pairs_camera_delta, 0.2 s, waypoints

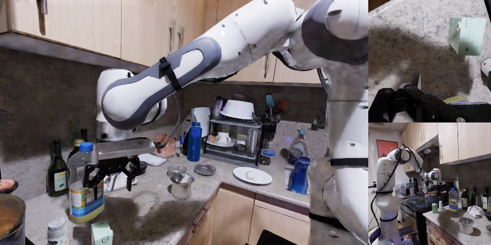R -205 207 512, -7 99 16, -81 4 -59, 89. Camera 470, 7 -99 -16

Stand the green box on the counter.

position x=+0 y=+0 z=+0 rotation rx=+0.1 ry=+0.1 rz=+0.0
